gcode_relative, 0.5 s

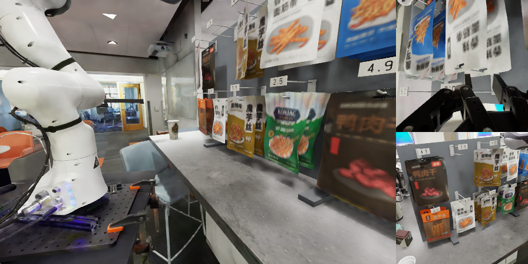R 582 3 662, 74 -42 -52, 50 87 0, 34. Camera 316 -531 291, 13 97 -19, 99 -14 -3

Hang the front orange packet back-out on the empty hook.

G91 G1 X-36.3 Y24.0 Z30.3 A6.6 B11.2 C0.6 S34.4
